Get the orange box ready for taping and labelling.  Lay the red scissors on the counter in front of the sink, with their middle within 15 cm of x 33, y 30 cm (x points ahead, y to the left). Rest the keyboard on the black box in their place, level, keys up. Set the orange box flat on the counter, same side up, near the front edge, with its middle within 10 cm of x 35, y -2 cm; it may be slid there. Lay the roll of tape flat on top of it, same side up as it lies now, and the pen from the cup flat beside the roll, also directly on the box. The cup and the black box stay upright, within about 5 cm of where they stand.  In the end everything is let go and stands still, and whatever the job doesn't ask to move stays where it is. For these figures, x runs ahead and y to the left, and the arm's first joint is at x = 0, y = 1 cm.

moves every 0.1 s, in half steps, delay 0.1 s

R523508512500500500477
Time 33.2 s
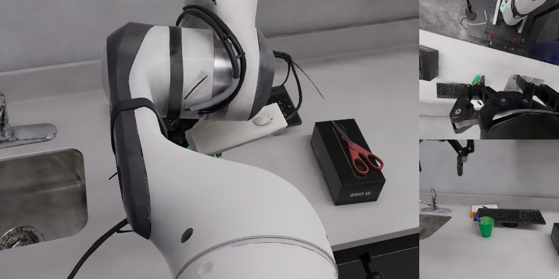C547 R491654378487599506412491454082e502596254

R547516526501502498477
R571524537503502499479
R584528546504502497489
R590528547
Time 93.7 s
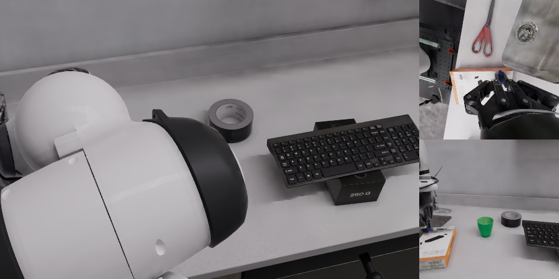C547 R439711393497600494448503585013e478582303

R506506501512494495490
R506504501512494495490
R506502501510494494490
R506500501509492496490
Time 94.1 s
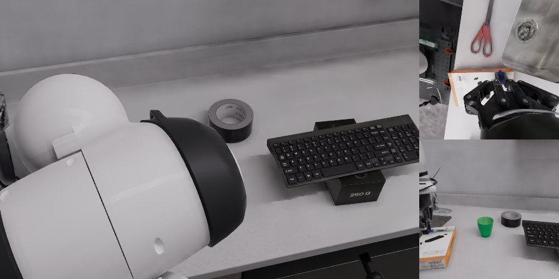C547 R439713392498600496449502586013e478582303

R505498503509492496490
R505498503509492496490
R505498503509492496490
R505498503509492496490
R504498500506494496490
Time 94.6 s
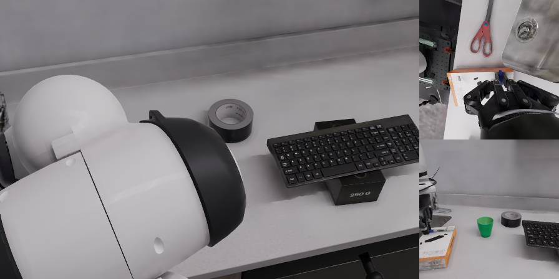C547 R439713393498600498448501585013e478582303

R505498498504496497490
R505498498
R504498500
R504498502
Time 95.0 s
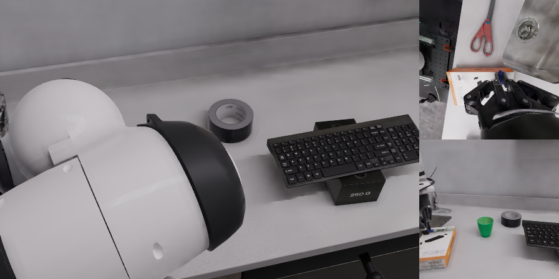C547 R439713392500600500446500584013e478582301

R503498504
R503498504
hold
hold
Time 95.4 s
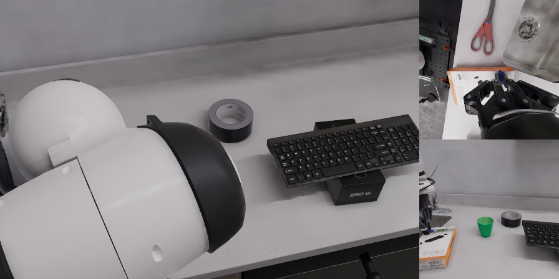C547 R440713393500600500446500584013e478582301

hold
hold
R497498501500500500519
R497498501500500500519
R497498501500500500519
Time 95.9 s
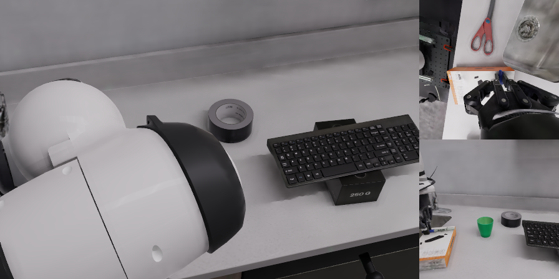C547 R440713393500600500446500584017e478582301

R499498502500500500511
hold
hold
hold
